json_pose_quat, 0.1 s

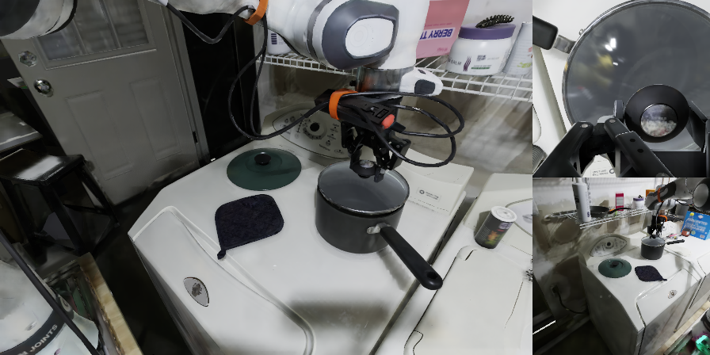R 624 -252 163, 0 0 -100, 14 99 0, 55. Camera 162 -469 500, 53 62 -58, 73 -68 -6
{"arm": {"position": [0.624, -0.252, 0.163], "rotation": [0.000, -0.070, -0.998, 0.002], "gripper": 0.055}}

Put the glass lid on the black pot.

{"arm": {"position": [0.622, -0.252, 0.158], "rotation": [0.002, -0.069, -0.998, 0.001], "gripper": 0.015}}
